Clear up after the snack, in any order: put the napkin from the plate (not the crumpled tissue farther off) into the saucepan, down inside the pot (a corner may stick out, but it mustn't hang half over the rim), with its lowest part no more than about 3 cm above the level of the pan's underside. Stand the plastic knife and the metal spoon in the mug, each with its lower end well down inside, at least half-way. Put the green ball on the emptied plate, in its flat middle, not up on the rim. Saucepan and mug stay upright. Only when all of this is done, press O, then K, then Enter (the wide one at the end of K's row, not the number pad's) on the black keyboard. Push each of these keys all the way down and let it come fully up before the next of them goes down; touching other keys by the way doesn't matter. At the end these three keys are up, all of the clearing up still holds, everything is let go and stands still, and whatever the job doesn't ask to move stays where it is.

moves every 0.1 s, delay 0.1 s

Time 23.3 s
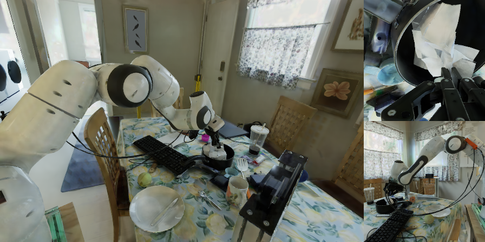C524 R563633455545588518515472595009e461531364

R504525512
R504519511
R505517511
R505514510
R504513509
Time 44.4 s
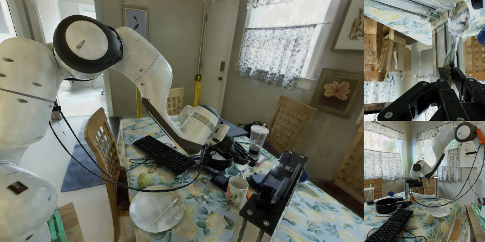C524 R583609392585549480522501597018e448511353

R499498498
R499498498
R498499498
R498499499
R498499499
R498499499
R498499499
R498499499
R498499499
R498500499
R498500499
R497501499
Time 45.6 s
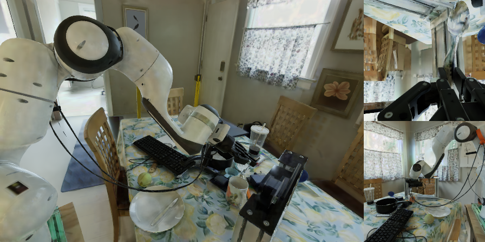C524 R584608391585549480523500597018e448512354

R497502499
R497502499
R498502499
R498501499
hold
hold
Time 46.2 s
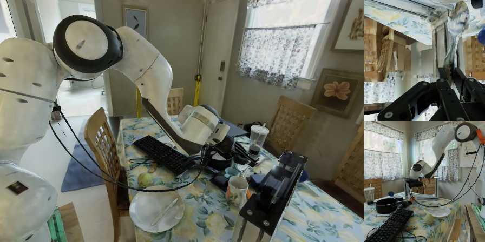C524 R583608391585550480523500597018e448511353

hold
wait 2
R499508497
R497516494
R495529497
R495539501
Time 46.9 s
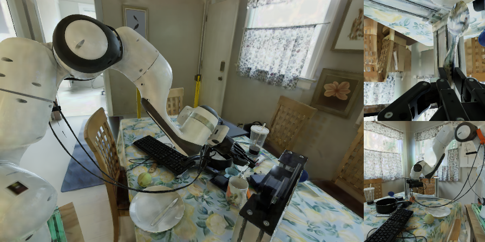C524 R581611390584550480522501598018e448512354

R497545507
R499546510
R502539510
R505533510
R508526510
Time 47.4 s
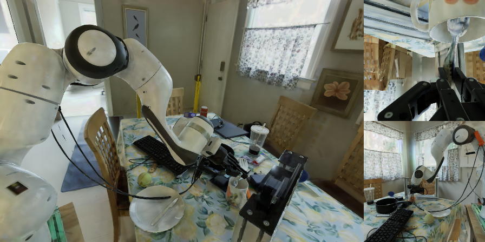C524 R577625390583552480523502597018e449516358

R510522510
R510519510
R510517510
R511513509
R511512508
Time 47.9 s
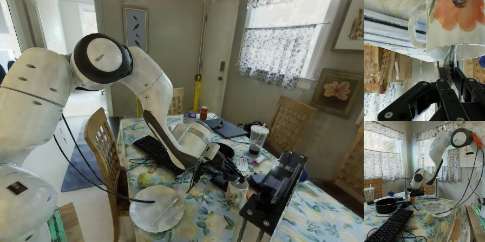C524 R576630392583551480523502597018e450519361

R511512507
R511514507
R510515507
R510513507501499498517
R510510506501499498517
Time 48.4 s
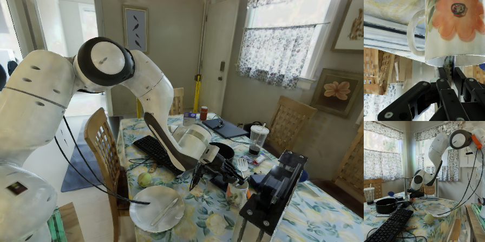C524 R576633392584551480522502597022e451521363

R511507506501499498517
R511505506501500498509
R510505506
R510506506
R508506505
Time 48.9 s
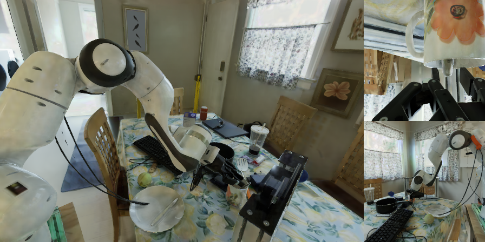C524 R578634393584551480522501597036e452522363

R506505504
R504503502
R502500501
R500498499
R499497498
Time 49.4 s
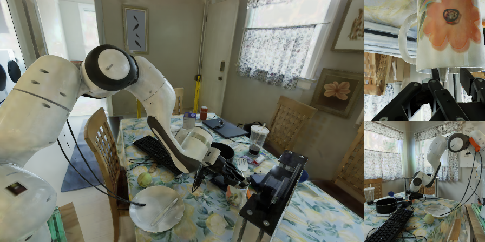C524 R579636394585550481522501598036e453525365

R499497498
R498498498
R498498499
R497499499
R497499499
R497499499
R497499499
R497499499
R497499499
R497499499
R498499499
R498499498
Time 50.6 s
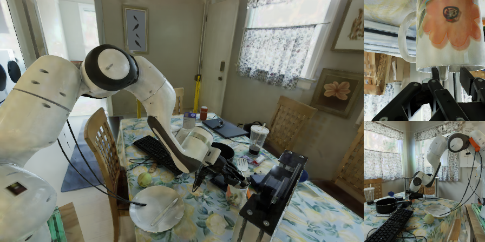C524 R580635394585550481522500598036e453525365

R498499498
R498500498
hold
hold
hold
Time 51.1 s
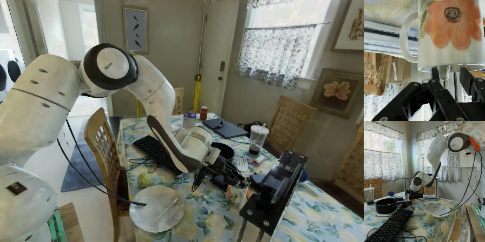C524 R579635393584550481522500598036e451523364

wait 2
R493490502
R485481504
R477462505
R471445505
R466445499496497506500
R462452493494494512500
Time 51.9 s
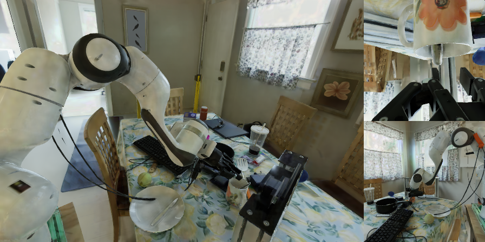C524 R573624397584550482521500598036e447516359

R461472486492491518500
R461489483491490520500
R460501485492488522500
R461506488492487523500
R462506489492486523500
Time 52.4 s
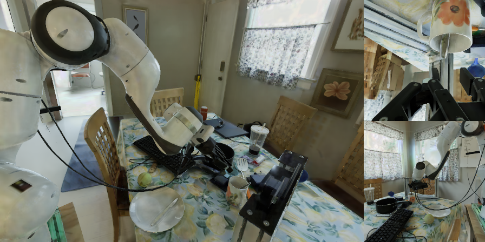C524 R559619393572568484509514599036e442504346

R464503490492486523500
R465501490492486523500
R465500490492486523500
R465499489492486522500
R465499487491486522500
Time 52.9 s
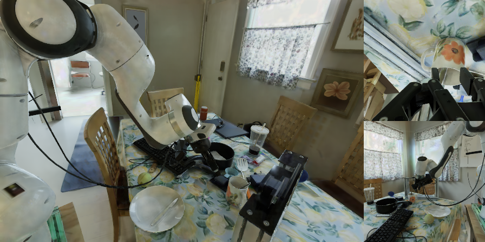C524 R545621390551585487487522597036e441499336

R465499486491487522500
R465498486491487522500
R466498486491487522500
R467499487490487522500
R468500487490487522500
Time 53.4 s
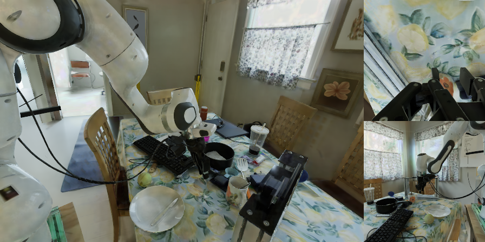C524 R531623385527595484464525590036e438497331

R470500488491487521500
R473501490491488521500
R476501491491488521500
R478503492491488522500
R480506494491488522500
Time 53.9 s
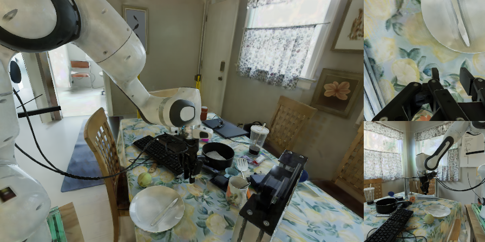C524 R516625380503597476443521580036e438497330

R483511495490488522500
R485516496490488521500
R487522497489488521500
R489526497489489522500
R491529498490490521500
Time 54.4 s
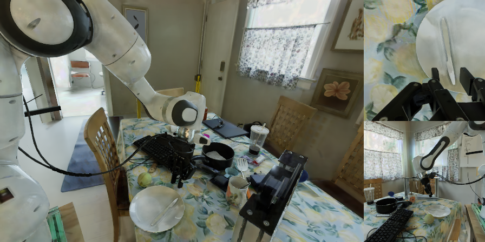C524 R504629376481592465427511567036e441500336

R495529500491491519500
R499527501492492516500
R504519503494495510500
R507516504496498506500
R509514505497500504500
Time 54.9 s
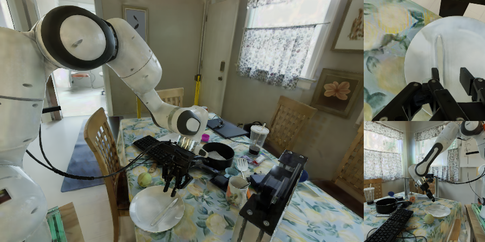C524 R499639374469584455419501558036e447506345

R509513504498500503500
R509512504498500502500
R509512504498501502500
R509513505
R510514505498501501500
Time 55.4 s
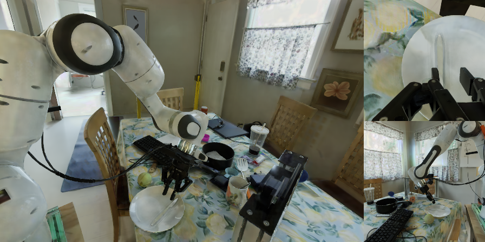C524 R499641374468583454418500558036e449508347

R511513505
R511511506
R511508506
R512506506
R512505506
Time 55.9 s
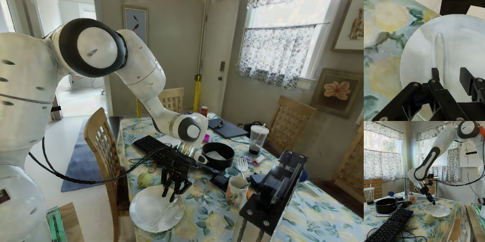C524 R499643374467582453418500557036e450510349

R510505505
R507504503
R503503501
R500500500
R498498500
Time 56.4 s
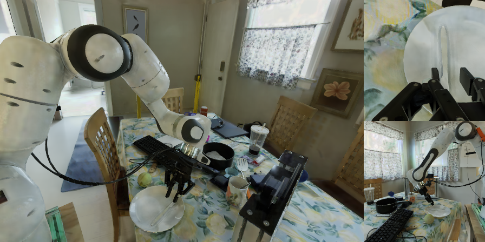C524 R502646375467582454418500558036e452512350

R497497499
R498497499
R498497499
R499498499
R499498499
R499498499
R499498499
R499498499
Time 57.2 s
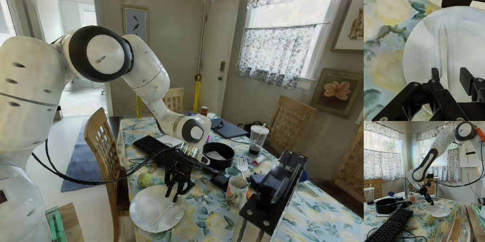C524 R502645376467582453419500558036e452512350

R499498499
R499498499
R499498499
hold
hold
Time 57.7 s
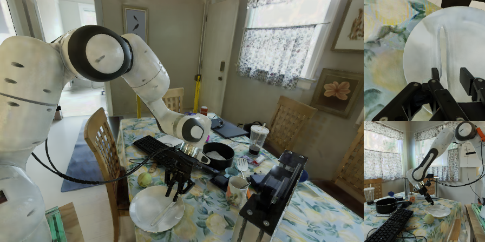C524 R502645376467582453419500558036e452512350

R499501498
R499501498
R499501498
hold
hold
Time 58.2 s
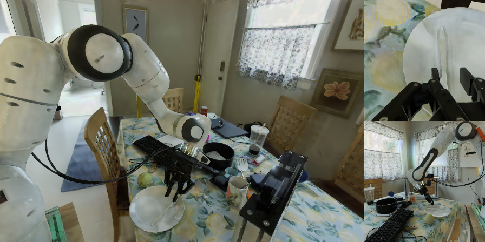C524 R501645375466582453419500558036e452512350

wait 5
R503508502
R504516504500501500500
R505524505
R505532505
R504533505
R504530506
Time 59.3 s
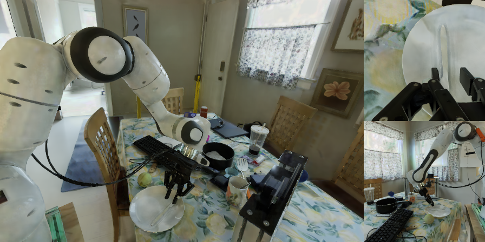C524 R501649375467582453419501558036e453513352

R503526507
R504523508
R504518509
R504514510
R503511510502502501465
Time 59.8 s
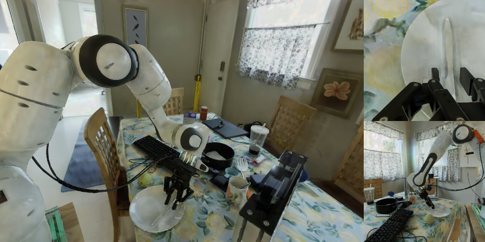C524 R501654374467581452418501558036e455516354

R504510510502502501465
R504509510502502501469
R503509510501502501479
R503509508501502501488
R503509507501501501490
